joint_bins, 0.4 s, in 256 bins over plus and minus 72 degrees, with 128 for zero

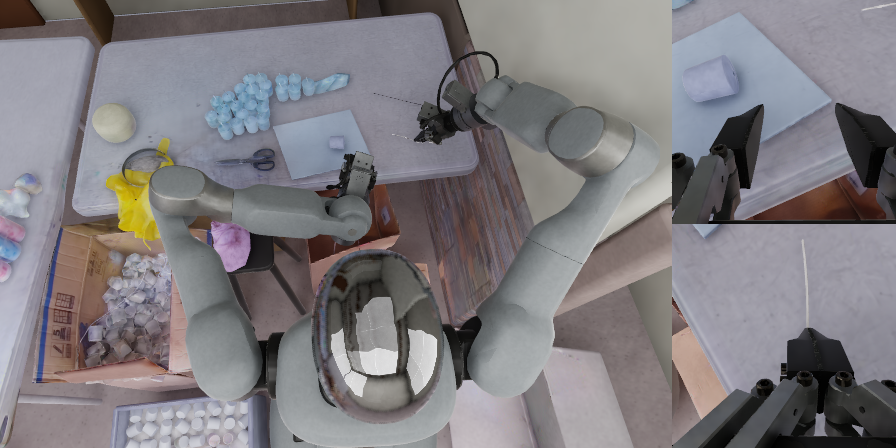R joints 64 64 -139 78 101 -1 -40, 601 -209 48, 23 44 -87, 89 -46 0, 0. L joints -24 -68 77 -114 -108 3 -75, 532 -48 58, 80 -18 -57, -30 -95 -12, 49. Camera -38 40 1064, 36 -1 -93, -5 -100 -1

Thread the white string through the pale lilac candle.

128 128 128 128 128 128 128 0 128 128 128 128 128 128 128 129
